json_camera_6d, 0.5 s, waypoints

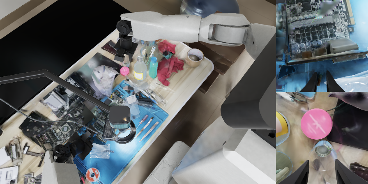R -59 -176 1068, -2 58 81, -94 -28 18, 39. L -215 219 921, 32 -4 95, 71 67 -21, 14. Camera 941, 0 -43 -90
{"right": {"position": [-0.059, -0.176, 1.068], "rotation": [-0.330, 0.763, -0.555, -0.944, -0.281, 0.175], "gripper": 0.039}, "left": {"position": [-0.215, 0.219, 0.921], "rotation": [0.627, -0.740, -0.244, 0.711, 0.671, -0.208], "gripper": 0.014}}

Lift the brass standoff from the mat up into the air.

{"right": {"position": [-0.059, -0.176, 1.068], "rotation": [-0.330, 0.763, -0.555, -0.944, -0.280, 0.176], "gripper": 0.040}, "left": {"position": [-0.220, 0.217, 0.919], "rotation": [0.631, -0.735, -0.248, 0.708, 0.677, -0.202], "gripper": 0.016}}
